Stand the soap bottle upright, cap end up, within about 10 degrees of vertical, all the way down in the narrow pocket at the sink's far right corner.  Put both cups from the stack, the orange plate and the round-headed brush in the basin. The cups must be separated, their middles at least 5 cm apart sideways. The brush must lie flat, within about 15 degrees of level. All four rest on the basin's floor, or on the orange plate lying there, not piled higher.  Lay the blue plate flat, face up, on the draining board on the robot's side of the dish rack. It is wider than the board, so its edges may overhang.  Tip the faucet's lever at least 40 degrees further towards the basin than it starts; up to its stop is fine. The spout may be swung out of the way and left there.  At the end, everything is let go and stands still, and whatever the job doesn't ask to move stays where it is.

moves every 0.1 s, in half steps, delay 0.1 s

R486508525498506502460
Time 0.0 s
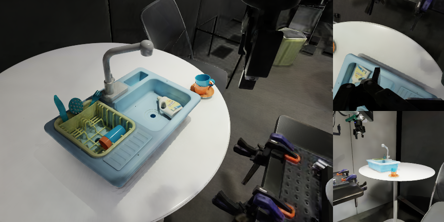C543 R537553324512599511482513403084e642460289

R472516550498512504460
R458522574496518506460
R458520572496516506460
R452522576496518506460
R446522579496518506460
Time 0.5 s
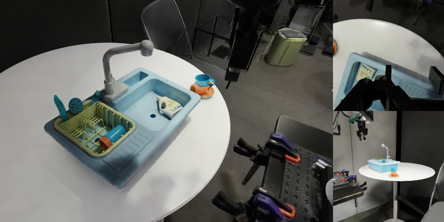C543 R533557333510599508474510404046e637459292

R443522587498520506460
R450518574498516506463
R448518576498518506471
R446520579498520506480
R443520587498522506489
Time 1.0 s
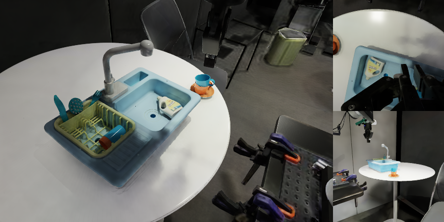C543 R525561347507600504463507407002e625458298

R452518574498518506500
R448520576498518506500
R446520579498520506500
R441520585497522508500
R450516570496518506500
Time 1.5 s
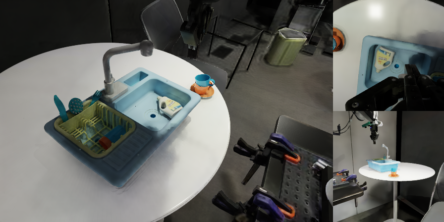C543 R519564359504600503454504411000e616459305

R446518571496518506500
R440518573496518506500
R436516575497520508500
R426514572498516506500
R417510569498512504500
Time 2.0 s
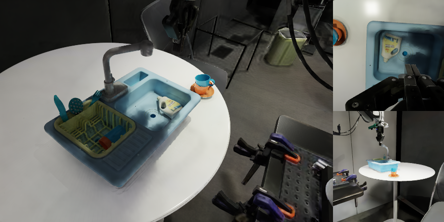C543 R510568371502600500446501416000e606461312

R423506546500508504500
R436502527500506502500
R450500498498506502500
R456496473
R456492449
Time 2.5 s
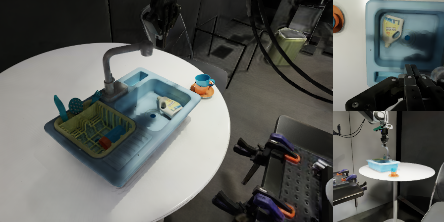C543 R500570376500600500445500417000e598464317

R455492435
R454492429500506498500
R456494427500510498500
R456494429500520498500
R456494431500530498500
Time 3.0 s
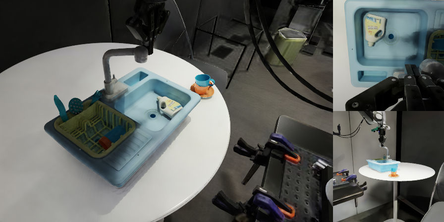C543 R492569364499600500442499419000e596465315

R468494454500526498500
R469494462500530498500
R469494468502534496500
R470494470502534496500
R474494476502526496500
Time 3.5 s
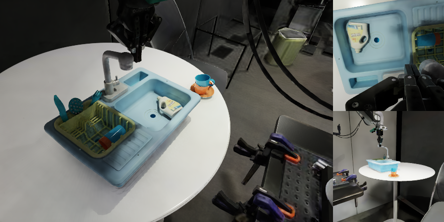C543 R487569355499600499428499431000e594466314

R476494480502522496500
R479494486502522496500
R481494488502520496500
R481494488502520498500
R481496488502518498500
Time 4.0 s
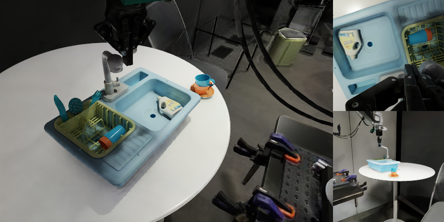C543 R483569352499600499420498440000e592467314

R481496488502518498500
R481496488502516496500
R487494491502512496500
R492494495502508496500
R496494498504506496500
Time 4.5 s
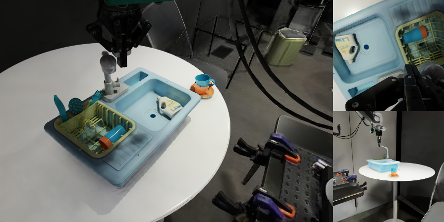C543 R480569350499600499416498446000e590467314

R498494500
R498494500
R498496500
hold
hold
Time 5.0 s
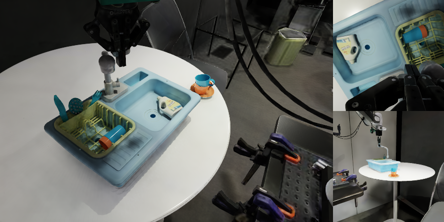C543 R480569350500600500415500448000e589468314

hold
hold
R512510525498500506500
R524520550499502510500
R534532573499504514500
R534530568499502514500
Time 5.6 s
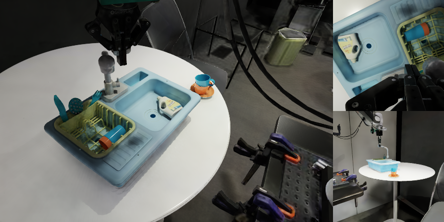C543 R481570355499600501413500450000e589468315

R528534572498502522500
R518532571498504530500
R512534579499506536500
R515524561500504530500
R509528561501506534500
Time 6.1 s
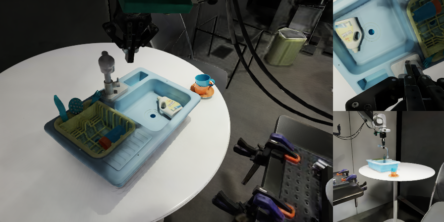C543 R483577369486599501412488455000e591468319

R497532562501508540500
R496530554503506538500
R484540555503508542500
R470546551504510544500
R475536536505508536500
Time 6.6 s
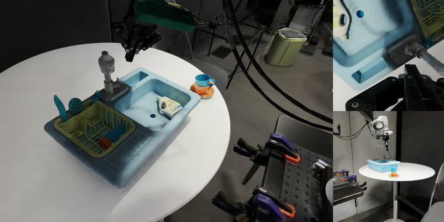C543 R478582378464593501414467461000e590469322

R477540532507508532500
R478536526506508528500
R482530524506508526500
R491532519507506515500
R499530518507504509500
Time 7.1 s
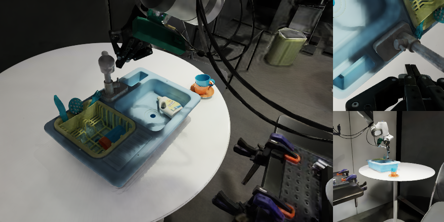C543 R472590380450586503419454465000e586473327

R501526516508502505500
R503516516508502505500
R503514518506502505500
R503512518506500504500
R503514518506500504500
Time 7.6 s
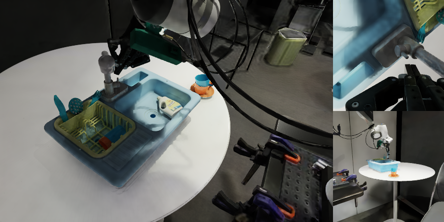C543 R470594378449586504419453466000e584475329

R503516518508500503500
R503516518508502503500
R505512518508502503500
R508506519506502504500
R510502519506502504500
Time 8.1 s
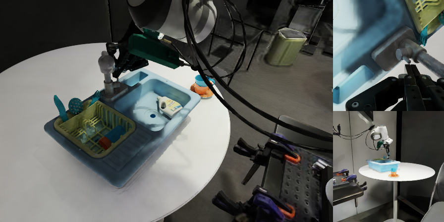C543 R469596378449586504419453465000e582477330

R509500517506500504500
R509500517506500504500
R509500517506500504500
R509500517506500502500
R511500511
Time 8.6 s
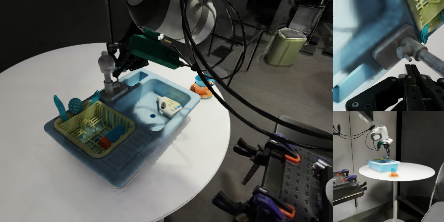C543 R470596380447585505419452465000e582477330

R508500505
R508500499
R506500498
R506500498
R504498498
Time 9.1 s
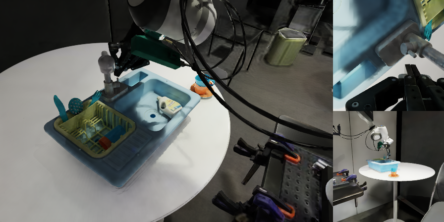C543 R470597381447585506420453464000e582477331

R504498498
R502496498
R502496498
R502496498
R502496498
R502496498
R502496498
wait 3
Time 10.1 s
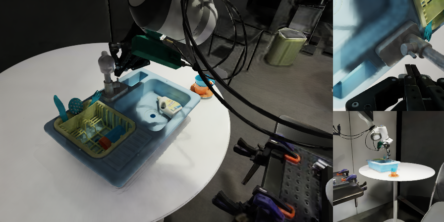C543 R470596380447585506420453464000e583477330

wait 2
R504502494
R505502486
R506502477
R506502473
R504500480
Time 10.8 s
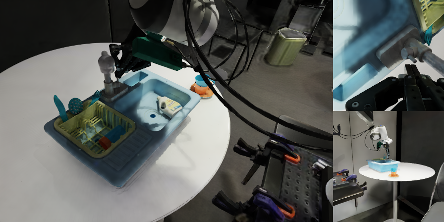C543 R471597378448585506419454463000e583476330

R504500480
R504502478
R504502478
R504504474
R504504474
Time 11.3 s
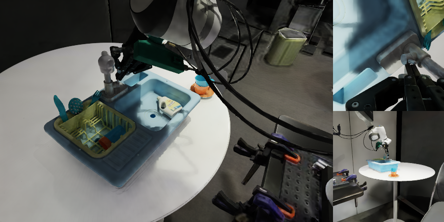C543 R472597376448585507419454463000e583476329

R504504474
R502504478
R501502484
R499502488
R497500490
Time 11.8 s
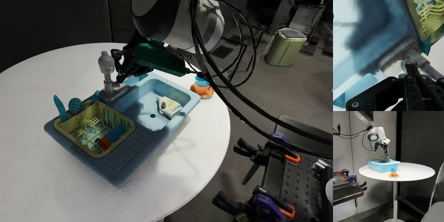C543 R473597374448585507419454464000e584475328

R497500490
R495500490
R497500492
R498500494
hold
hold
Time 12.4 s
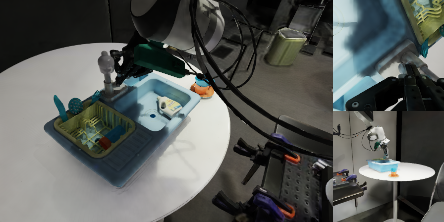C543 R473597372448585506419453464000e584475328

R500502504
R500502504
R500502504
R500500504
R498500504
hold
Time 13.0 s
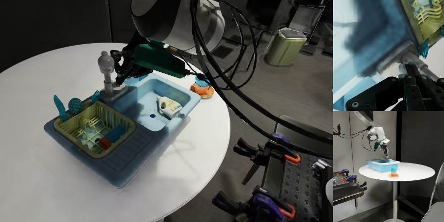C543 R473597373448585506419453464000e584475328

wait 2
R523480514502496496500
R548462526503492490500
R565464533506482477500
R575472528509474465500
R574488518509472459500
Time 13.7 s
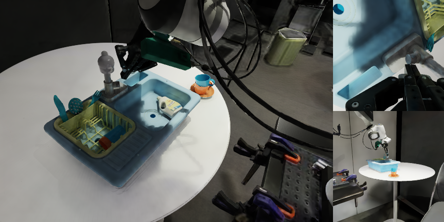C543 R479594378453588506420460456000e586473326

R567504509508472455500
R561520507510472455500
R555528512510472455500
R550536520512474455500
R548542524512474453500
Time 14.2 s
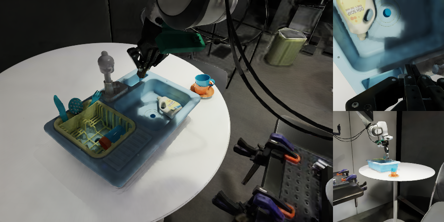C543 R490597380476597505424484436000e588471324

R542548529512474455500
R534550529513478459500
R526548528511482465500
R520542526512486471500
R516534525510490475500
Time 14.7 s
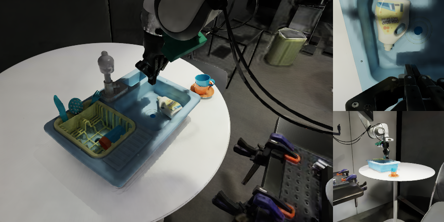C543 R498604382496600508435504424000e584474325

R514526523508492479500
R512520523509494481500
R512516523509494481500
R512516521509494481500
R512516521509494481500
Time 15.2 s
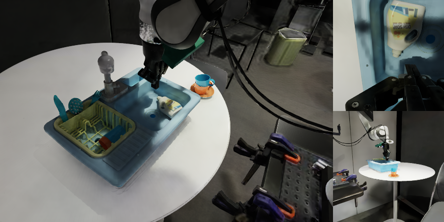C543 R500608384504599511440511421000e581476325

R508514519507496485500
R505510518507498487500
R503504518507500491500
R503502518505500492500
R501500516505500492500
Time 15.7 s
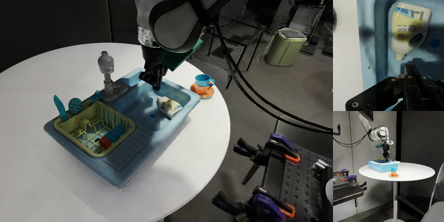C543 R501610384507599512442513419000e579477326

R501500516505500492500
R499500514505500494500
R499502508
R500504504
hold
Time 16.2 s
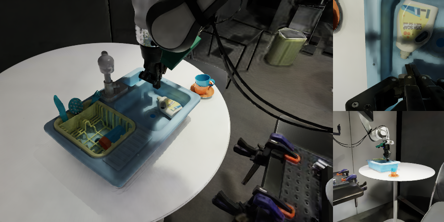C543 R501610386510598514444517419000e578478325

hold
hold
hold
hold
hold
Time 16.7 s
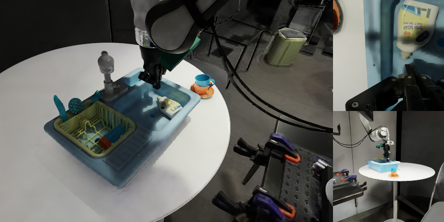C543 R501610386511598514443518420000e578479326

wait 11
R504526500500500500528
R508554501500500500528
R510564503500500502525
R505568508500500502517
R501558512500500504509
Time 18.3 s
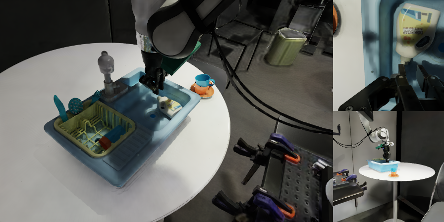C543 R503615385512598513443518420027e577480326

R495546512
R493536513
R493532511
R491530511
R491532511
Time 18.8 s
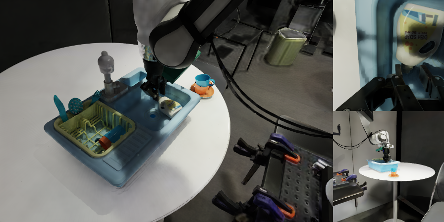C543 R504620386512598513443518420028e575482328

R489530507498500506500
R486528501496500506500
R486524495495500508500
R483522489493500511500
R483520483491500511500
